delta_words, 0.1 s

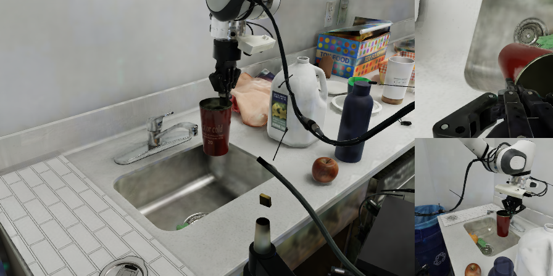R 45 393 945, -4 99 -11, -54 -11 -83, 4. Camera 550, 0 47 88, 100 0 0

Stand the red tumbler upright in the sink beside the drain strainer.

R right 9 down 49 near 16 tipaway 1 cw 2 tipleft 1 close 3
